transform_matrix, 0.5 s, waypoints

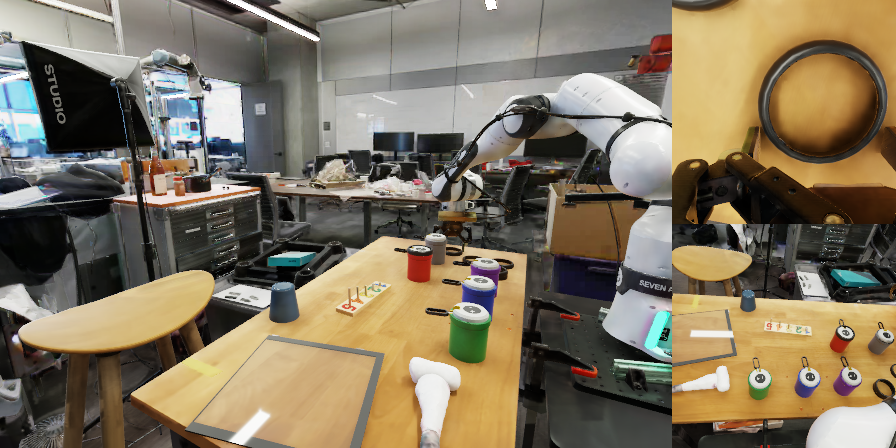R 472 -542 1, -2 0 -100, 97 23 -1, 82. Camera 251 832 426, 46 -86 -23, -88 -48 -1
matrix: -0.227 0.974 -0.015 0.472 0.974 0.227 0.002 -0.542 0.006 -0.014 -1.000 0.001; gripper: 0.082

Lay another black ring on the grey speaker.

matrix: -0.215 0.977 0.002 0.463 0.977 0.215 0.000 -0.516 0.000 0.002 -1.000 0.005; gripper: 0.083
